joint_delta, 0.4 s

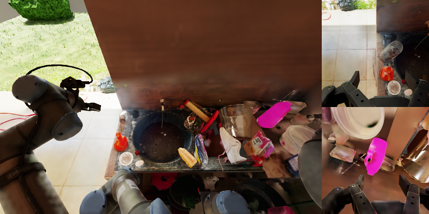R joints -145 -99 -88 -59 118 117, 363 -829 371, 59 -3 -81, -17 97 -16, 70. L joints -45 -52 -111 -84 71 40, 371 356 420, 48 2 -87, 0 -100 -2, 88. Camera -42 -2 911, 66 1 -75, 0 -100 -1

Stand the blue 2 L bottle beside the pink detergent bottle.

R478507562391501085500
